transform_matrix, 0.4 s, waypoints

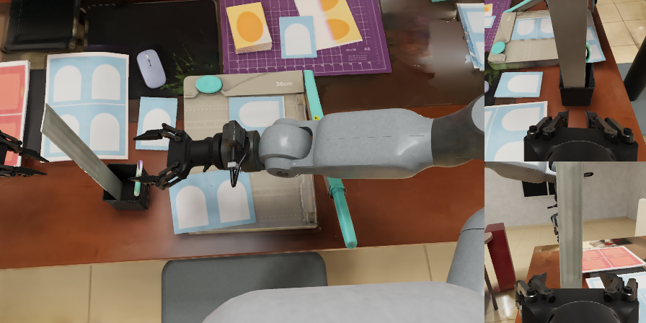R 400 209 248, 6 95 -29, 100 -8 -5, 84. L 408 408 200, -6 -64 -76, -100 10 0, 28. Camera 111 10 1088, 31 -2 -95, -5 -100 0
right matrix: 0.068 0.996 0.065 0.400 0.287 -0.082 0.954 0.209 0.955 -0.046 -0.292 0.248; gripper: 0.084
left matrix: -0.075 -0.995 -0.064 0.408 -0.761 0.098 -0.642 0.408 0.645 0.001 -0.764 0.200; gripper: 0.028

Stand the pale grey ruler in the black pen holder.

right matrix: 0.074 0.995 0.064 0.399 0.296 -0.083 0.952 0.195 0.952 -0.052 -0.301 0.255
left matrix: -0.074 -0.995 -0.064 0.408 -0.752 0.098 -0.652 0.408 0.655 0.000 -0.756 0.200; gripper: 0.027
